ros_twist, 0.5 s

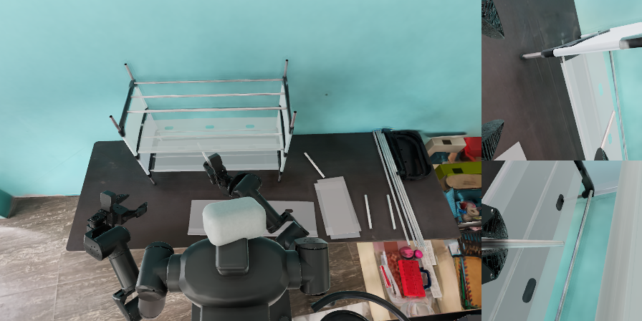R 558 131 153, 77 39 -51, 45 -89 -1, 11. L 372 435 175, 73 -34 -59, -41 -91 2, 92. Camera -129 -34 1360, 50 0 -87, -3 -100 -2

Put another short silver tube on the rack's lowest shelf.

right_twist: {linear: {x: -0.002, y: -0.003, z: -0.017}, angular: {x: 0.00, y: 0.01, z: 0.00}}
right_gripper: {position: 0.026}
left_twist: {linear: {x: 0.000, y: 0.000, z: 0.000}, angular: {x: 0.00, y: 0.00, z: 0.00}}
left_gripper: {position: 0.092}
